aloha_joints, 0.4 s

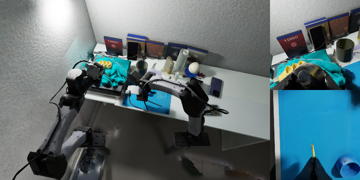R joints 50 111 82 -54 1 -33, 252 -14 63, 9 9 -99, 99 -14 7, 3. L joints -10 50 44 -11 16 18, 311 204 290, 85 -44 -28, -51 -84 -22, 31. Camera -160 31 946, 47 -1 -88, -1 -100 0
[-0.177, 0.865, 0.763, -0.189, 0.279, 0.308, 0.33, 0.869, 1.941, 1.439, -0.945, 0.011, -0.575, 0.03]

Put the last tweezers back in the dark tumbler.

[-0.177, 0.865, 0.763, -0.189, 0.279, 0.308, 0.30, 0.848, 1.669, 1.268, -0.678, 0.047, -0.537, 0.00]
